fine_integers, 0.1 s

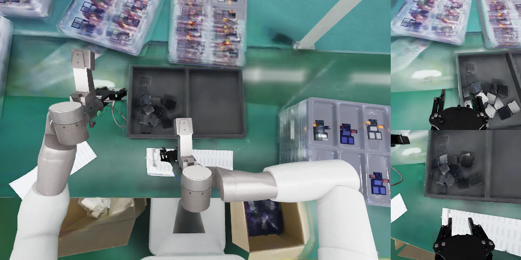R 320 76 112, 37 34 -87, 9 -94 -33, 38. L 525 277 142, 62 -5 -78, -5 -100 2, 58. Camera 289 16 751, 16 -4 -99, 1 -100 5
31994,7579,11202,-27442,-305,-5423,3840,52505,27695,14197,29351,-624,10183,5756

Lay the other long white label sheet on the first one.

35679,1378,13830,-27730,-368,-5950,5620,49231,30917,13222,30616,324,7442,4409
